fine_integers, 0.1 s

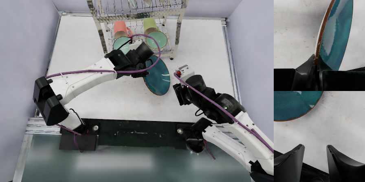R 166 -204 165, 58 22 -79, 47 -88 10, 42. L 261 -23 168, 45 -28 -85, 6 -94 34, 4. Camera -38 -2 827, 30 1 -95, 4 -100 0
16608,-20366,16547,-28079,-7605,-10011,4202,26051,-2307,16841,27369,1928,6384,382

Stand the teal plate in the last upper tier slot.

16129,-19095,18947,-27920,-7341,-12466,5070,26113,327,22309,26792,1732,6715,0
